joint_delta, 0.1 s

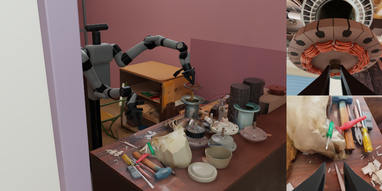R joints 9 -22 -10 -108 -29 57 10, 583 -135 145, 76 -25 -59, -19 -97 16, 26. L joints 47 155 56 -65 -9 -54 -35, 594 356 302, 38 14 -91, -37 93 -1, 15. Camera 1700 -1135 871, -69 64 -34, 68 73 0

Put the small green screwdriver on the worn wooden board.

R462360614627495419525499 L548521496512467534534485
